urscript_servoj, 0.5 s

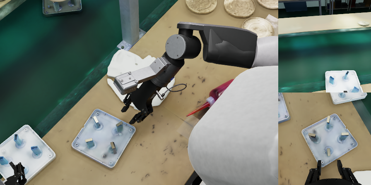R joints 10 52 -25 -113 12 43 53, 364 -123 80, 21 57 -79, 94 -35 -1, 36. L joints 7 19 2 -125 -24 59 7, 474 224 159, 82 -11 -56, -14 -99 -2, 70. Camera 78 202 962, 30 -39 -87, -79 -61 0
servoj([0.1677, 0.9064, -0.4436, -1.9808, 0.2122, 0.7538, 0.9173]) # right
rq_move(123) # right
servoj([0.1234, 0.3266, 0.0332, -2.1902, -0.4208, 1.0328, 0.1256]) # left
rq_move(0) # left

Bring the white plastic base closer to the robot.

servoj([0.2091, 0.7876, -0.5524, -1.8774, 0.1401, 0.7198, 0.8662]) # right
rq_move(187) # right
